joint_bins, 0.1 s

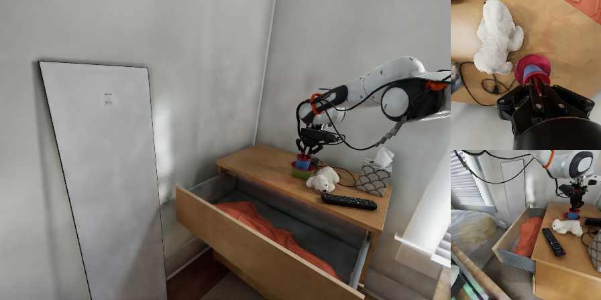R joints -21 55 -12 -65 12 128 25, 705 -392 103, 12 -8 -99, 86 50 7, 15. Camera 172 595 507, 71 -60 -36, -62 -78 7

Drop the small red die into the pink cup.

128 131 128 130 128 129 128 0
